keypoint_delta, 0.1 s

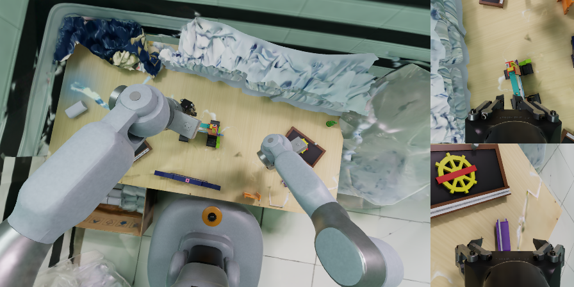R 309 933 -81, 41 84 -36, 44 -53 -72, 92. L -75 688 125, 21 97 13, -42 21 -89, 17. Camera 987, -1 100 6, 100 1 0

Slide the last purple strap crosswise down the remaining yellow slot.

R473515508513498494529478510 L500500500502499504498501496
